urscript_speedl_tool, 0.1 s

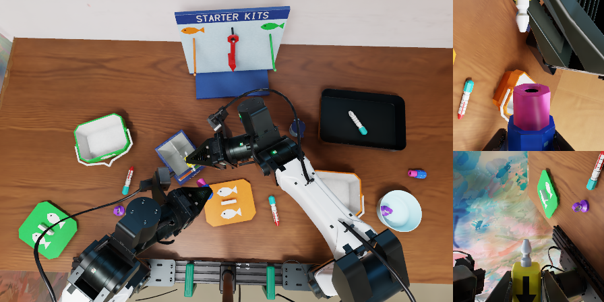R -81 639 141, -94 31 -16, 32 95 0, 15. L -52 622 59, 68 52 51, 39 -85 35, 23. Camera 874, 0 97 25, 100 0 0

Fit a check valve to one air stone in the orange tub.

speedl(in_tool([0.002, -0.010, 0.002, 0.03, 0.01, -0.02]), a=5) # right
rq_move(255) # right
speedl(in_tool([0.000, 0.000, 0.000, 0.00, 0.00, 0.00]), a=5) # left
rq_move(255) # left
